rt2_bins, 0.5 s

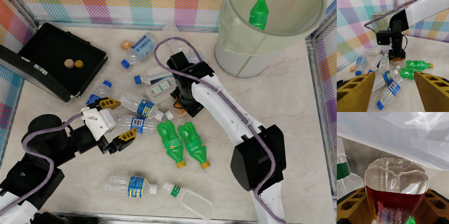R 421 -58 21, 6 1 -100, -69 -72 -5, 56. L 304 111 222, 59 -73 -34, -79 -60 -8, 74. Camera 157 -6 753, 30 1 -95, 5 -100 0

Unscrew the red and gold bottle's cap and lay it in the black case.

0 119 131 179 149 124 117 121 127 126 128 128 129 126 48
